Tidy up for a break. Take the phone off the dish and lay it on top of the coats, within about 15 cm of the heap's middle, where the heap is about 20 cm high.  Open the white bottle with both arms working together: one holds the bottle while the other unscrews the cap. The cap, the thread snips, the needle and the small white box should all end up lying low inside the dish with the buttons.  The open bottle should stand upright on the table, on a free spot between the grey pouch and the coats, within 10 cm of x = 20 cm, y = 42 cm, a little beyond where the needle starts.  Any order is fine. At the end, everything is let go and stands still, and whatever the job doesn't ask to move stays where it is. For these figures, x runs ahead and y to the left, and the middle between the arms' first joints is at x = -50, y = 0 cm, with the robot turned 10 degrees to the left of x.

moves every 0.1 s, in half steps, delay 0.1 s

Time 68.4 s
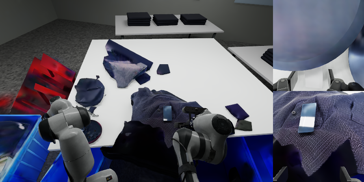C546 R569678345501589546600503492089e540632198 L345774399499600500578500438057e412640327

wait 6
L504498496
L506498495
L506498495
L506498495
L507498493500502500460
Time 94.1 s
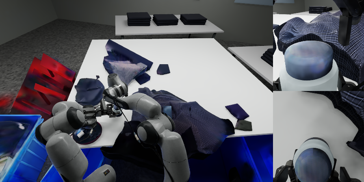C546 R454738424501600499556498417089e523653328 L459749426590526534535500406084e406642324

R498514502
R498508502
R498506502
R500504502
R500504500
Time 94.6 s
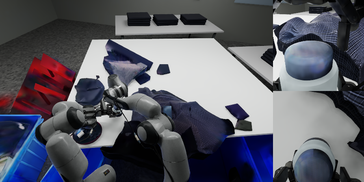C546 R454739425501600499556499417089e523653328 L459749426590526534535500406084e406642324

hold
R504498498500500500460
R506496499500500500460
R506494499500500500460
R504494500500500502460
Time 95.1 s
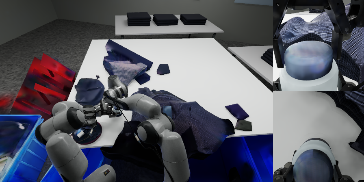C546 R454740424501600500557499418066e523653328 L459750427590527534535500406084e406642324

R502494502500500502460 L504498496
R502494502500500502460 L504498496
R500496502500500502460 L502498496
R498496502
R498496502
R498498502
R498498502
R498498502
R498498502
R498498502
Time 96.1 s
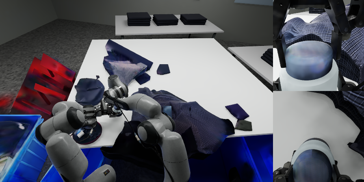C546 R455740424501600500557499418066e524652328 L460749427590526534535500406084e406642324

R496498502
R496498502
R496498502
R496498502
R496498502
R496498502500456502490
R496498502500414502490
R498498502500380502490
R498500504500366500490
R498500504502360500490 L502504498
R497502506502360498490 L500504500
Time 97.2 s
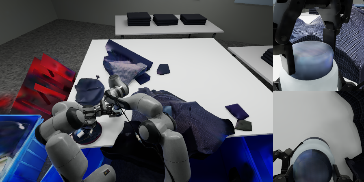C546 R455739424499600499596500473066e525652328 L460748426591525534535500406084e406642324

R495502506502360498490 L500506500
R494504505500360498490 L500506500
R494504505500360498490 L500506500
R492506505500360498490 L502506500
R493512507498360500490 L502504502
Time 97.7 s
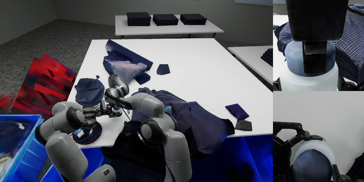C546 R455737424500600501579500562066e527652329 L459749426591525534535500406084e406642324

R493518507498360500490 L504502502
R492520505498360500490 L504502502
R492520505498360498490 L504502502
R492496505498404498490 L504502502
R490472503496448500490
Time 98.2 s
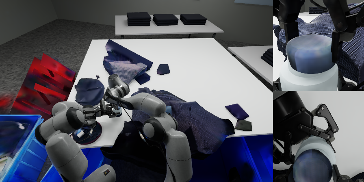C546 R456737424500600501502499600066e529652329 L459749426591526533535500406084e406642324

R488474503496478500490
R488482503496490500490
R490496501
R496510496 L494496505
R499514494494498495490 L487496507
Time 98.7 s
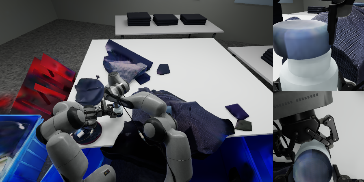C546 R455732425498600502493498600066e528653329 L461750425591526532534500406084e406642325

R499516494494498495490 L487496507
R496514498 L487494507
R496510502 L489494507
R497506506 L492494505
R499502506 L494494503
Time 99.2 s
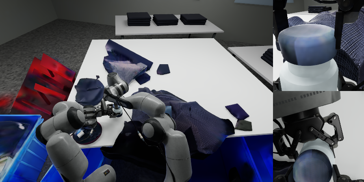C546 R455734424500600499492501600066e527654330 L460750426590527533535500406084e406642325

R502498504 L498496502
R500496500 L502496500
R500496498 L502496500
R500498496 L504496500
L504496500
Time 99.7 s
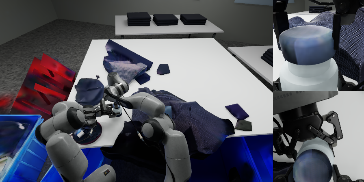C546 R454734425500600499492501600066e527655330 L459750426590527534535500406084e406642324

L504496500
L504496500
L502496500
hold
hold
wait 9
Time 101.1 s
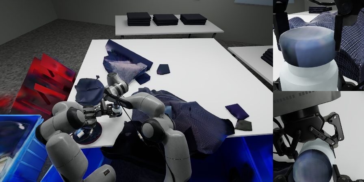C546 R454734424500600499491501600066e527655330 L460749426590526533535500406084e406642324

hold
hold
hold
R498482502
R496464502
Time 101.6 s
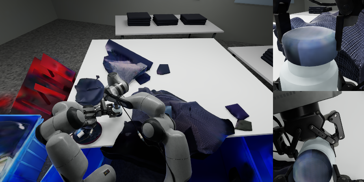C546 R455734424500600499491501600066e527654330 L460749426591526533535500406084e406642324

R496448502 L490510527
R496438500 L479520552500496502490
R496448498 L479524556
R490464495 L476532570
R486482495 L475542582500498502490
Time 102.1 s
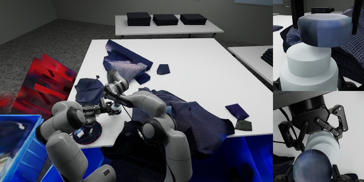C546 R456726425502600502492498600066e527652329 L456746433590525536537500407084e406644326

R484492495496500504490 L472546594500498502490
R486494495496500504490 L479546576
R486494497495500506490 L479546580500498502490
R490496499 L477546582
R494500503 L474544590498498502490
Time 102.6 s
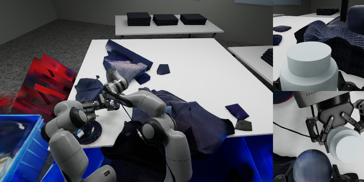C546 R455724424501600500492500600066e527652328 L451747447589525539540501408084e405652330

R496506504 L477544576
R498508504 L482554567
R498508504 L487564555500500504490
R498506502 L488568547
L490566541
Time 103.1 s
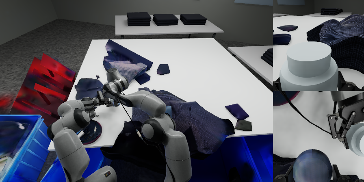C546 R455725424500600499492501600066e526652329 L447749458588525541543500409084e406661335

L493562536
L495556532
L496554526498502502490
L498550520
L501552512
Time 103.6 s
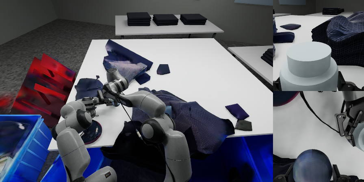C546 R454725424499600499492501600066e526653329 L445752463587524542543500410084e406668338

L501556506
L504558504
L504556502
L504550502499502506490
L504546502499502506490
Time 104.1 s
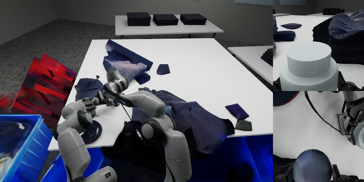C546 R454725424499600499492501600066e526653329 L445755464588524542543500410084e407671338

L504542502499502506490
L504542502499502506490
L504542502499502506490
L504538502
L502528504
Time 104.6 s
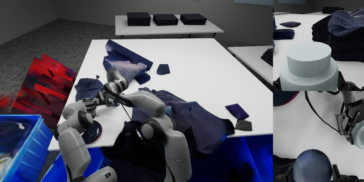C546 R454725425499600500492500600066e526653329 L445758463588525541542500409084e407672339

L499516506
L497506506
L498506502
L498506500
L498506500
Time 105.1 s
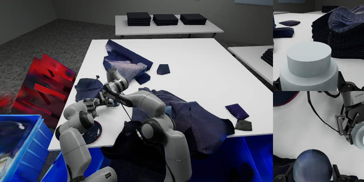C546 R454725425499600500492500600066e526653329 L446760464588525541542500409084e407674340

L498506500
L498506500
L498506500
L498506500
L498506500500500502514
L498506500500500502506
L498506500500500502506
L500504498
L504498496
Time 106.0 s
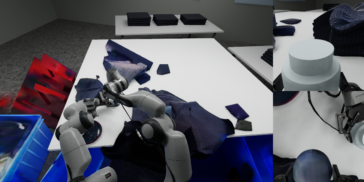C546 R455725424500600500492500600066e526652329 L445761464587527542543501410089e408674340

L504496496
L504494496
L504494496
L504494496
L502494496
L502494496
L493492493
L483492490
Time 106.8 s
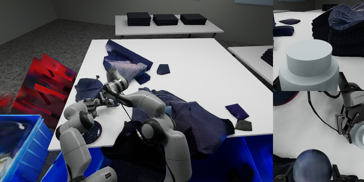C546 R455725424500600500492500600066e526652329 L446761464587527541542501409089e407674340

L469488485
L458484480
L442480473
L433474466
L421468459
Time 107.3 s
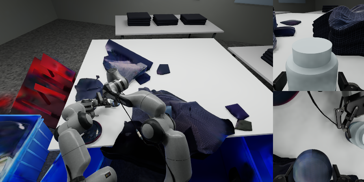C546 R455725425500600500492500600066e526652329 L439760462587525541543501410089e404674338

L414464454
L410462450
L435470458
R475512488 L437472460496494502500
R450524476502502502490 L435472462496490502500
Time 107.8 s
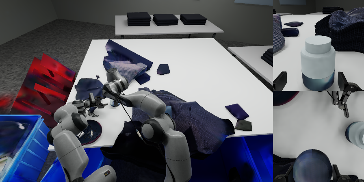C546 R454725424499600500492500600066e526652328 L423755457587525542543502410089e399671334

R429534464 L425470459496486502500
R439530469 L441472463496488502500
R435530466504502500490 L435468462496486500500
R432532470504504502490 L431468464496484500500
R426538469506504503490 L421464463498482500500
